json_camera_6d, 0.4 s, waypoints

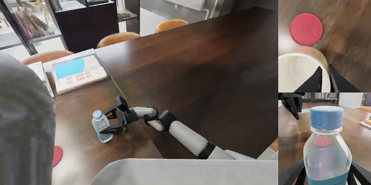R -141 123 517, -94 27 -19, -33 -68 65, 56. L -331 249 386, 21 32 93, 90 30 -31, 10. Base. Camera 552, 0 -69 -72
{"right": {"position": [-0.141, 0.123, 0.517], "rotation": [-0.045, -0.679, -0.733, -0.327, -0.683, 0.653], "gripper": 0.056}, "left": {"position": [-0.331, 0.249, 0.386], "rotation": [0.378, -0.899, 0.223, 0.902, 0.303, -0.307], "gripper": 0.010}, "base": [0.000, 0.000, 0.000]}

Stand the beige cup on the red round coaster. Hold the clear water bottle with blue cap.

{"right": {"position": [-0.141, 0.122, 0.517], "rotation": [-0.050, -0.678, -0.734, -0.329, -0.682, 0.653], "gripper": 0.015}, "left": {"position": [-0.330, 0.243, 0.392], "rotation": [0.578, -0.806, 0.128, 0.753, 0.467, -0.464], "gripper": 0.000}, "base": [0.000, 0.000, 0.001]}
